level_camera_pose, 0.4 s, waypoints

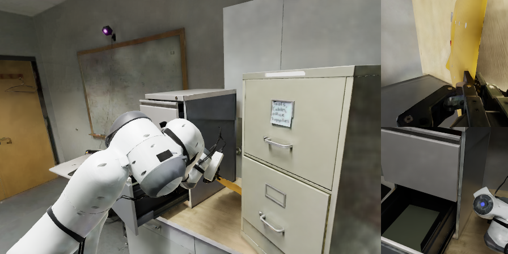R 121 517 957, 57 71 41, -52 70 -49, 5. Camera 760, -1 24 97, 100 5 0
R530629489557571541448570451005

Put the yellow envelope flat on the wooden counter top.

R523645481554574541446568450019
